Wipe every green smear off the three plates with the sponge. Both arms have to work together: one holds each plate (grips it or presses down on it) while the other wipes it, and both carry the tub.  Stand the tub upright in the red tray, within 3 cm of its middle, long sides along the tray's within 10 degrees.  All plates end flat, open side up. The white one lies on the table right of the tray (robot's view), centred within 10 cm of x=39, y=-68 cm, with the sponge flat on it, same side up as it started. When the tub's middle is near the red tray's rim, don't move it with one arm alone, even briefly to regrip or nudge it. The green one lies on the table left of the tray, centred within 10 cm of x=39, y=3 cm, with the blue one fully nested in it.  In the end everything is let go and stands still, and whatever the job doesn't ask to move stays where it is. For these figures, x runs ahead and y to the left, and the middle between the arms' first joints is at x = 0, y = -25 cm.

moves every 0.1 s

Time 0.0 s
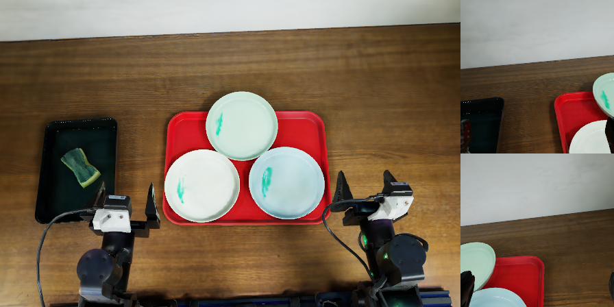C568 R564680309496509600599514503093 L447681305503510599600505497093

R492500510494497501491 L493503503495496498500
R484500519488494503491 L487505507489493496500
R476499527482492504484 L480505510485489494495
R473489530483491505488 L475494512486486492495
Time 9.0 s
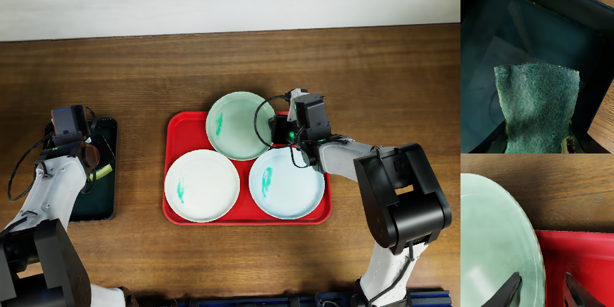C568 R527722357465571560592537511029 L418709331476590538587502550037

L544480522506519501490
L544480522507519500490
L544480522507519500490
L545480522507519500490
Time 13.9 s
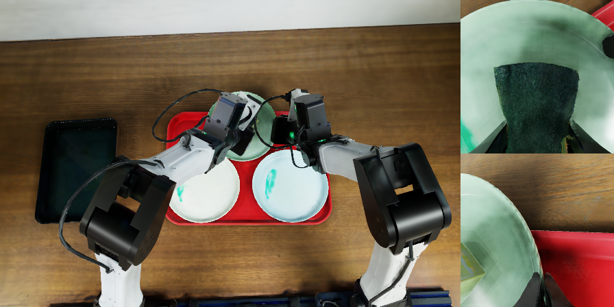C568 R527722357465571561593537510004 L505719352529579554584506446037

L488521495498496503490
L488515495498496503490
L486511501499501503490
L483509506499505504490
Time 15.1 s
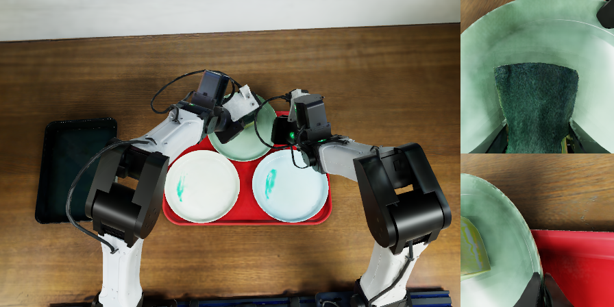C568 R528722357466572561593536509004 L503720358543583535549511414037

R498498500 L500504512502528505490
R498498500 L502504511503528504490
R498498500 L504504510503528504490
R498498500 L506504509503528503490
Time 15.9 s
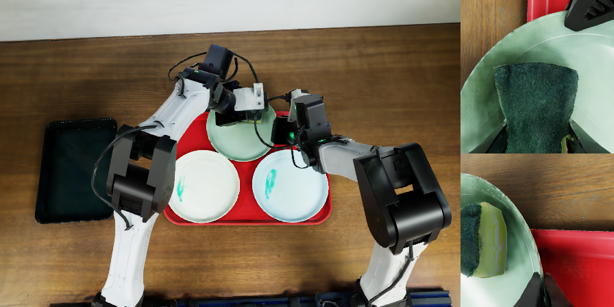C568 R527722357466572560593536510004 L508720363549585517505517402037

R499498501 L477509480499488497490
R499498501 L476507479496479498490
R500498502 L479509482494473497490
R500498502 L480510482492470498490
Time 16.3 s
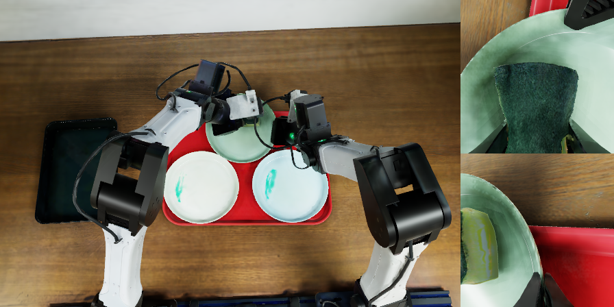C568 R527722357465572559593536511004 L505720360552581528520520404037

R501498503 L482511481491468498490
R502498503 L483512480491467498490
R502498503 L486513479492467498490
R502498503 L488514479492467498490
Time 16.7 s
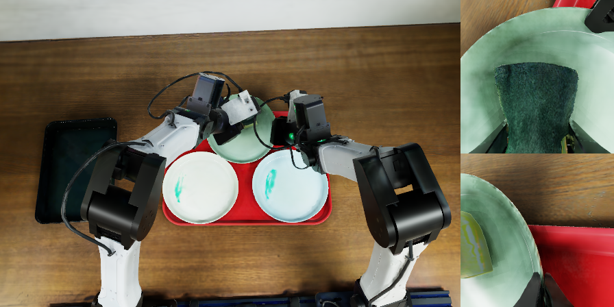C568 R527722357464572559593536511004 L503720357546579541547517413037

R502498503 L490514478492468498490
R502498503 L492513479492468497490
R501498502 L493513480492467497490
R501498502 L495512482493467496490
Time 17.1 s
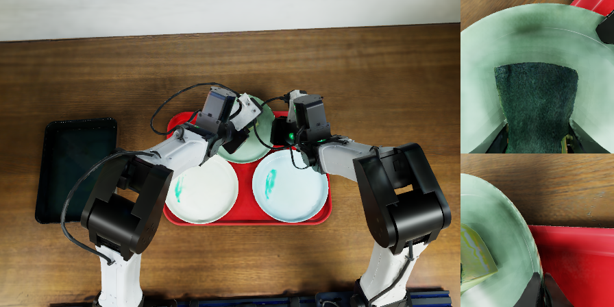C568 R527722357465572559593536511004 L505721354537578550569513429037

R501498502 L495511484494470497490
R501499502 L494510486495474497490
L494505494496482498490
L494502501497488499490
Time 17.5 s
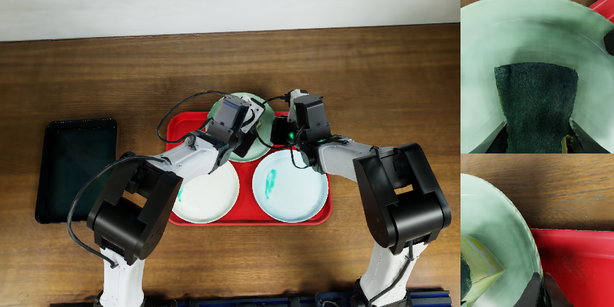C568 R527722357465572560593536510004 L506722353529579554582508444037

L496492506499492500490
L499483510501494500490
L500474510502495499490
L499467509503496499490
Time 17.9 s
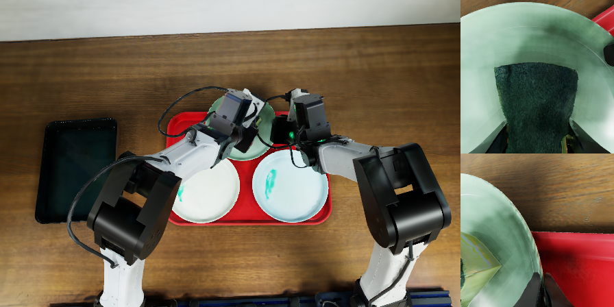C568 R527722358465571561592537509004 L507719354527580553584506446037

L497464501503497499490
L497459496504497499490
L497455487503497499490
L496457480501497499490
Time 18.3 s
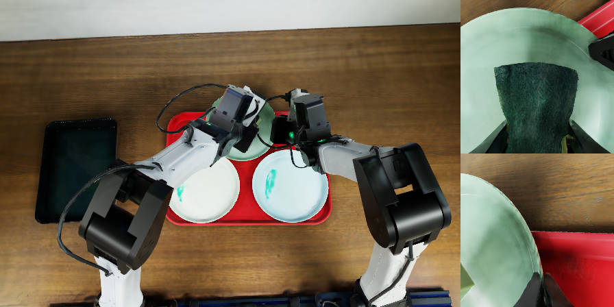C568 R527722357465571561592537510004 L506712350527582550584506446037

R497489505502499500498 L495462474500497499490
R496478512504500501498 L493469471498496499490
R496468512505500501498 L492474467497496500490
R498462509504500501498 L491477466496496500490
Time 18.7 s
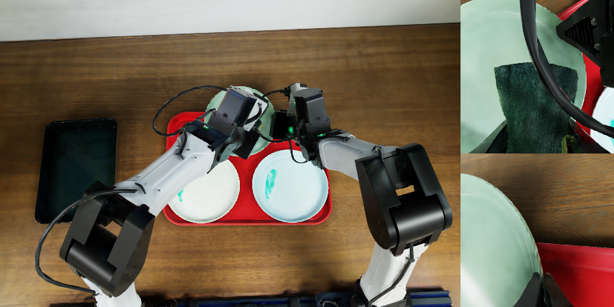C568 R526718360465571561592537510004 L507703341527584546584503446037

R500466503503500501498 L491479470497496500490
R501472500 L492481476498496500490
R501482497501500500498 L492485480499496500490
R501488496 L492489483499497500490
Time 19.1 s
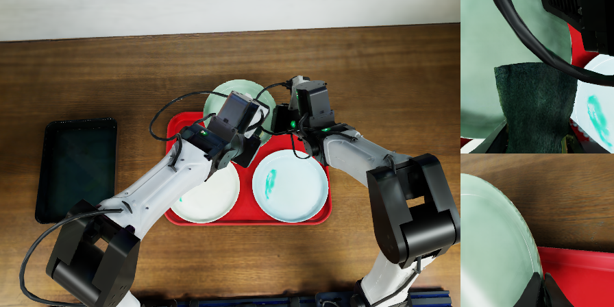C568 R526711359465571561592537510004 L507697334527586543584501446037

R501489497 L492490485499497500490
R501488498501500500498 L491491486499497500490
R502488497 L493492487
R501489498500500500498 L493491487
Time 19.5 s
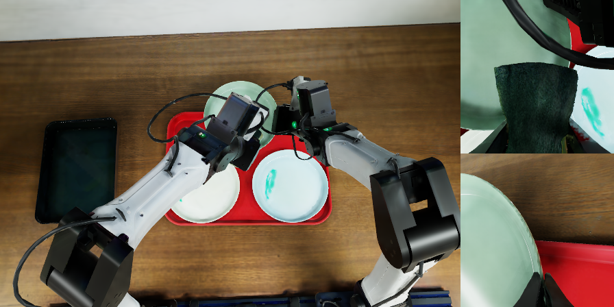C568 R527710358465572560593536510004 L506695332527587542584500446037

R501488498 L493492487
R501489499 L492493487499497500490
R500489500 L492496490
R500491500 L493497493
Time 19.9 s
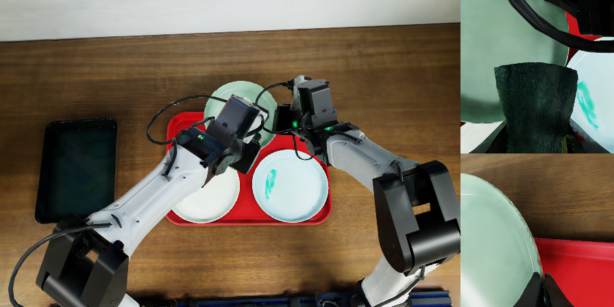C568 R527709357465572560593536510004 L506694329527587541585499447037

R500493500 L494496495
R500494500 L494496495
R500494500 L494496495
R500494500 L494497495
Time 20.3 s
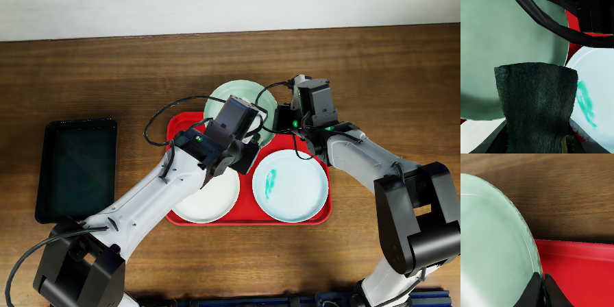C568 R527707357465572560593537510004 L505693329527587542585498448037

R500497500 L496500497
L497502499
L498502500
L498501500
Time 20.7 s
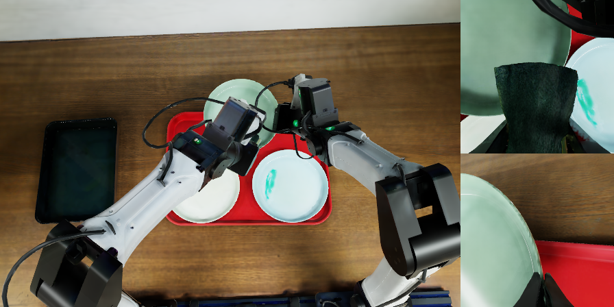C568 R527707357465571561592537510004 L505693328526587542586499448037

hold
hold
hold
hold
R496502510498502500498
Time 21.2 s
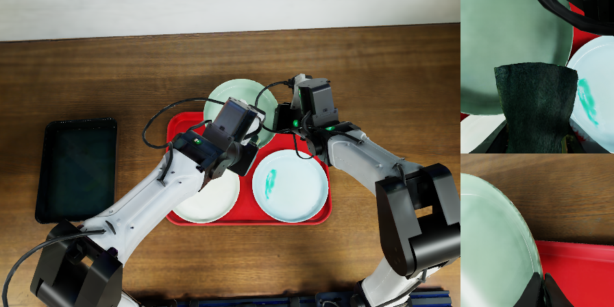C568 R527707357465572560592537510004 L504693328526587542586499449037

R492503521497503500498
R489504533497505500498
R487514535494506500498
R488521534493507499498
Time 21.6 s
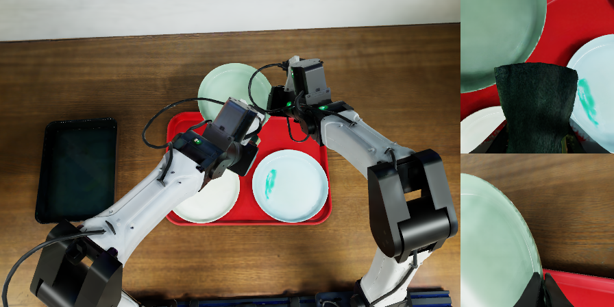C568 R523704367465572560592538508004 L504693328526587542586499449037

R488520536493508499498
R489518537494508499498
R489517538494509499498
R489519537494509499498
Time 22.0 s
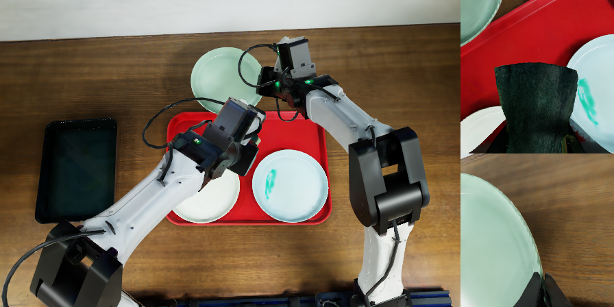C568 R518705380468575558592539502004 L504693328526587542586499449037

R489520537494509499498
R489526535494508499498
R490530532495508499498
R494530521495507499498
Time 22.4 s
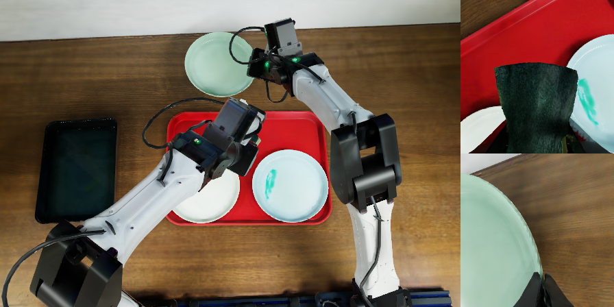C568 R514707391470577556592540495004 L504693328526587542586499449037

R498536511496506498498
R500537506497504498498
R500538505497504498498
R500537504497503498498
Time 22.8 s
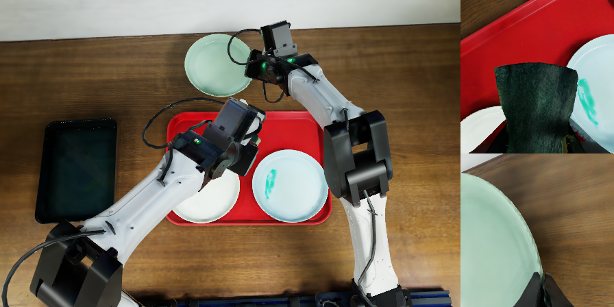C568 R514713393471578556592540493004 L504693328526587542586499449037

R500534503497503498498
R500530503498503498498
R501528503499503498498
R501528502499503498498
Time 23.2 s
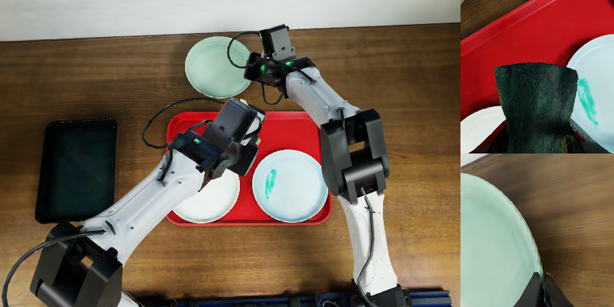C568 R513716394470577556591540493004 L504693328526587542586499449037

R502531499497503498498
R502536497496503497498
R503537496495503497498
R503535496495503497498
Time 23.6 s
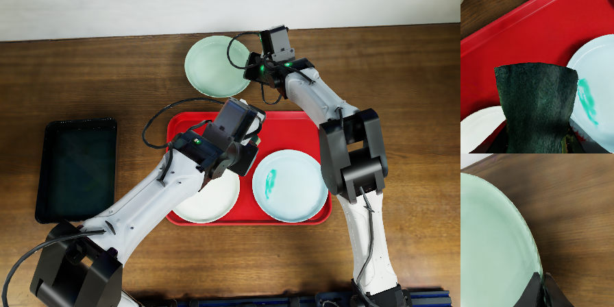C568 R513717395470577557591540493004 L504693328526587542586499449037

R503531496496503497498
R503528496496503497498
R503528496496503497498
R503528496496503497498
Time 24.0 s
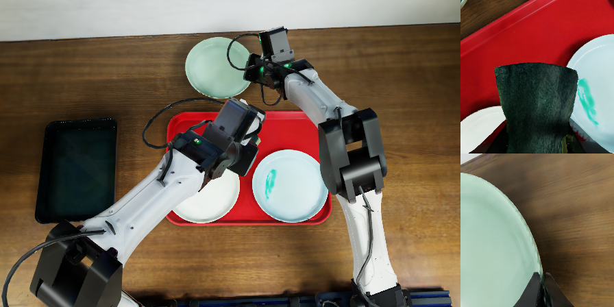C568 R513719395471577557591540492004 L504693328526587542586499449037

R502525496497502498498
R502516496498501498498
R502508497
R501502499
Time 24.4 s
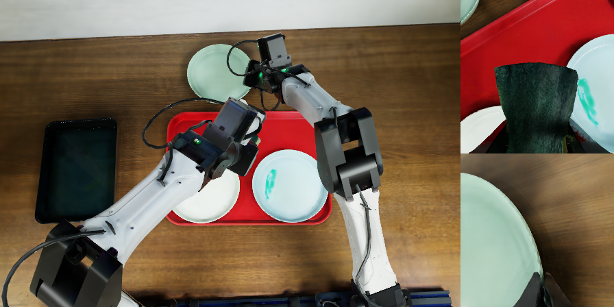C568 R514724394474579555592538490004 L504693328526587542586499449037

hold
hold
hold
hold
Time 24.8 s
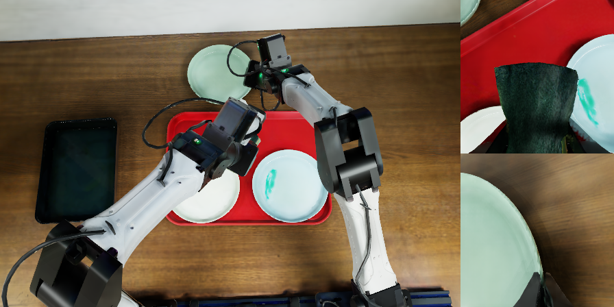C568 R514725394474579555592537490004 L504693328526587542586499449037

hold
hold
R499500500500500500528
R499499500500500501528
R500500500500500500518
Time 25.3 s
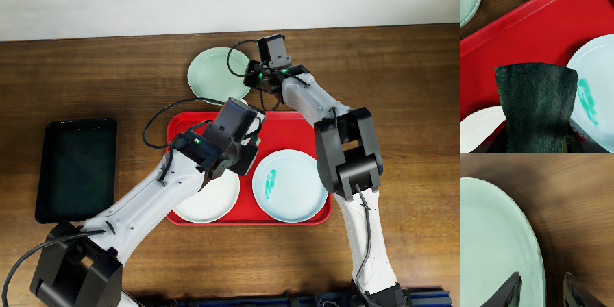C568 R514724394474579555592538490030 L504693328526587542586499449037

hold
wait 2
R499489504501500501500 L503502497500497500490
R497477509504500502500 L506503494500494500490
R496464511505500502500 L509505491500490500490
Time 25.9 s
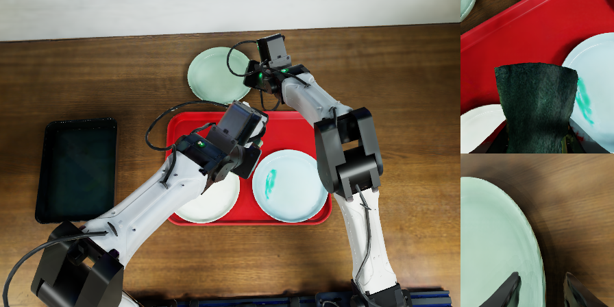C568 R514724394474579555592538490030 L506694326525587542587499450036

R496451512506500502500 L509506491501487500490
R497448508505500502500 L508507492501484500490
R499445504504500502500 L507508493501483500490
R505446493504494501500 L507508494501482500490
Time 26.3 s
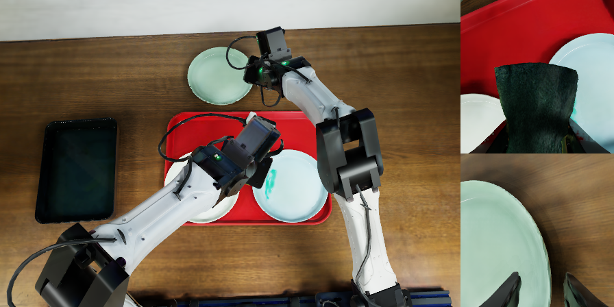C568 R514720393475582552593536488030 L511694322521587545592498460036

R510444486505489502500 L507511493501481501490
R517454476505483501500 L506513493500481502490
R522471469503479501500 L506515494500482502490
R520482477502482500500 L504513500500485502490
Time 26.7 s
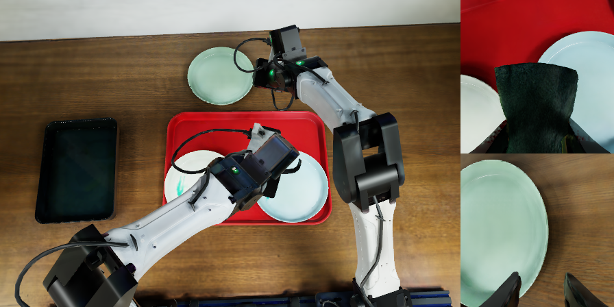C568 R519713385468582548593536501030 L514697317514587547596498473036

R519484477503480501500 L506510500501485501490
R517480473504477501500 L508509499501484501490
R520475468505474502500 L513508498502483500490
R522472468507473502500 L515506499503482500490
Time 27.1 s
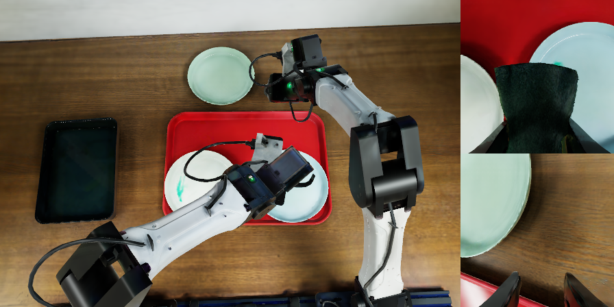C568 R526715375460584538592535518030 L516700313507588546599500485036

R522474467507472503500 L514506499503482500490
R521478466506471503500 L514506499503481499490
R520481466506471503500 L515506499503481499490
R520481466507471503500 L515506499503481499490
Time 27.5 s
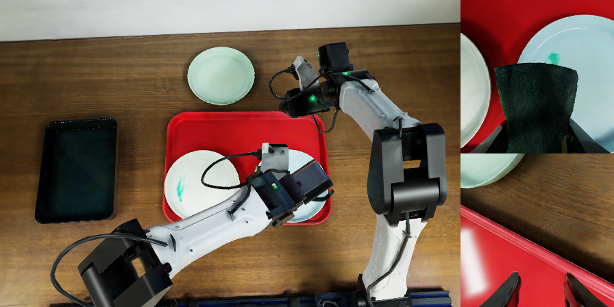C568 R534714362452584525584537539030 L519702309499589546600501500036

R520481466508471503500 L516507498504482499490
R520481467509471504500 L516507498504482499490
R520482468510471504500 L515508497504482500490
R520483470510472504500 L515508498504482499490
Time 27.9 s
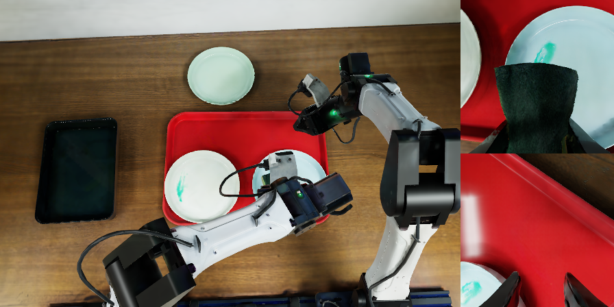C568 R542715350446584510571539558030 L524703305492589546599501515036

R513482481510478504500 L512506502504486499490
R511483485510481504500 L511506503504487499490
R510483484509482504500 L510505503504489500490
R512484484508484504500 L510506502504490500490
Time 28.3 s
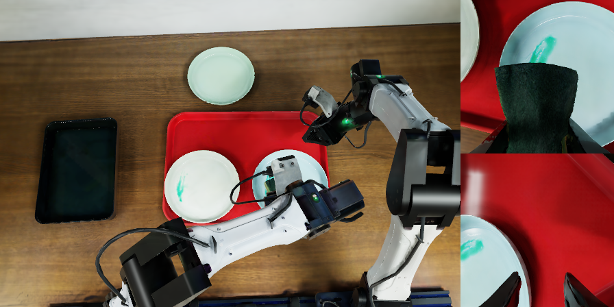C568 R546715343444583501559539571030 L526704303488588545597500526036

R511485488508487504500 L509507502504492501490
R509485490507489504500 L507506504503493501490
R506485491506490503500 L507505505503494501490
R505485493506492503500 L506505505503495501490
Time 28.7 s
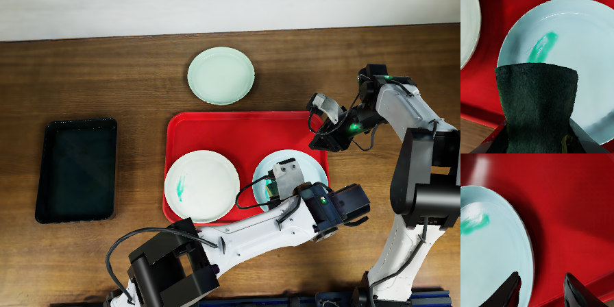C568 R549715339444583496550538578030 L527705302486588545595499532036

R506486495506493503500 L506505504503496501490
R507486494505494503500 L506506504503497502490
R507487493504495503500 L506506505503497502490
R506487495504495503500 L505506505503498502490
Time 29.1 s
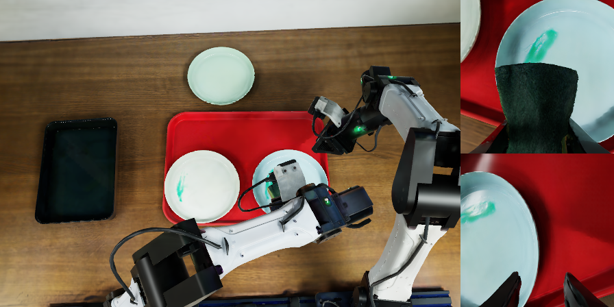C568 R550715337444582493545538581030 L528705301485588544594498534036

R504488497504497502500 L504505506503498502490
R503488499504498502500 L504505506503499502490
R502488500504499502500 L504505506503499502490
R503488500504500502500 L504505506503499503490
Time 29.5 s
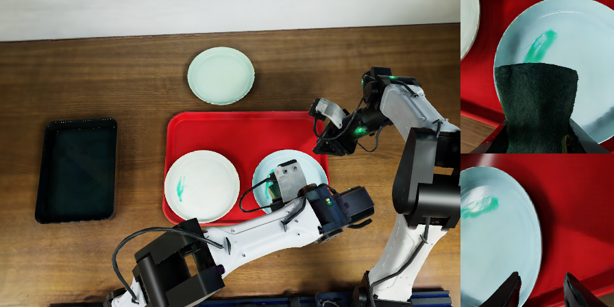C568 R551715336443582492543537582030 L529705302485588545594498535036

R502488500503500502500 L502505505502499502490
R502487501503500502500 L501502503
R502488502503500502500 L501500502
R500491502503500502500
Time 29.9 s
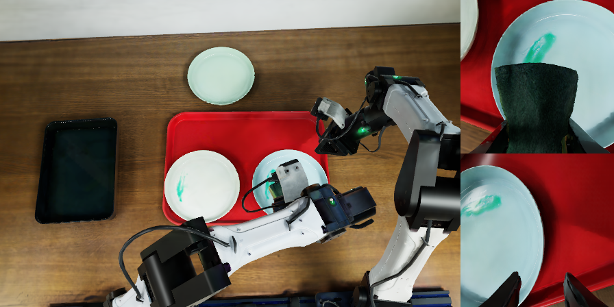C568 R552713336443582494543536583030 L529706303483587546593499536036

R499494502
R498497501
hold
hold
